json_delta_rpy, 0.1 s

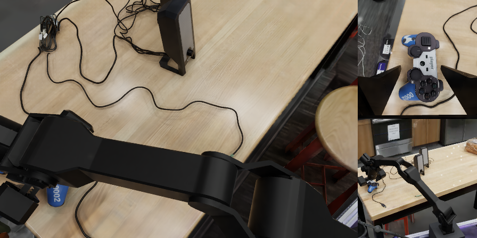R 520 313 39, 47 16 -87, 34 -94 1, 86. Camera 224 247 580, 35 -30 -89, -65 -76 0

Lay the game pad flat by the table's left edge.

{"arm": {"position": {"x": -2.2, "y": -0.9, "z": 6.3}}}
